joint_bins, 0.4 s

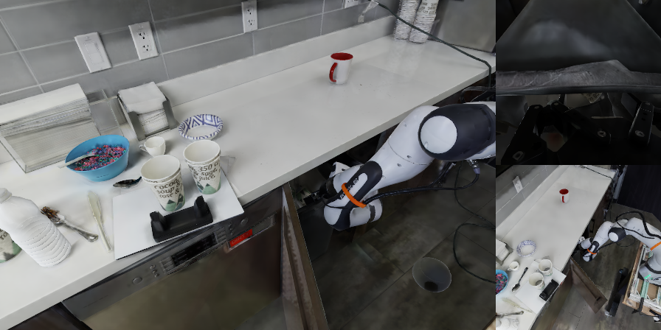R joints -15 85 10 -85 -1 206 -16, 700 -65 -325, 60 0 -80, 1 100 1, 88. Camera 160 519 517, 67 -36 -65, -52 -85 -7

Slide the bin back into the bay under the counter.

128 128 128 129 128 128 128 254
